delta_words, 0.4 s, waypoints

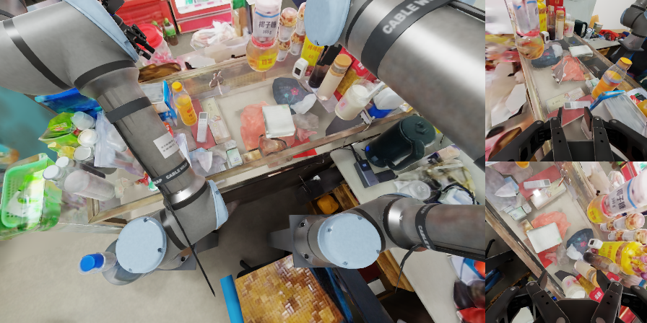R 235 395 502, 0 96 29, 26 -28 92, 88. L -360 548 675, 72 67 -19, -12 -15 -98, 42. Camera 737, 1 93 37, 100 -1 0

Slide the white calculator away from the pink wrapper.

R left 35 down 80 away 46 tipnear 5 ccw 33 tipright 8 L close 1
